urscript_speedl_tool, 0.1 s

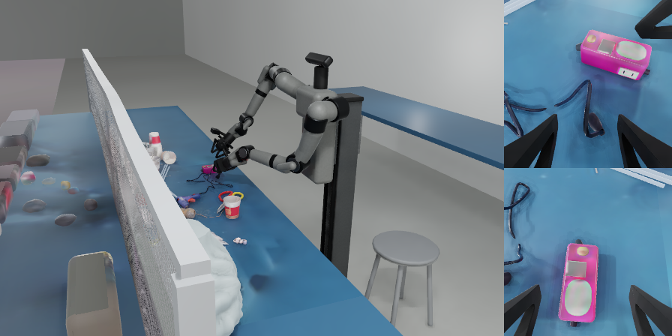R -195 742 2258, -67 71 -23, -39 -7 92, 74. L -169 777 2126, -54 54 65, 76 -1 65, 51. Camera 843, 0 34 94, 100 0 0

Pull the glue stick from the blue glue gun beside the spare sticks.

speedl(in_tool([0.096, -0.007, 0.031, 0.11, -0.07, -0.65]), a=5) # right
rq_move(42) # right
speedl(in_tool([0.018, -0.105, -0.100, 0.04, -0.18, 0.03]), a=5) # left
rq_move(108) # left
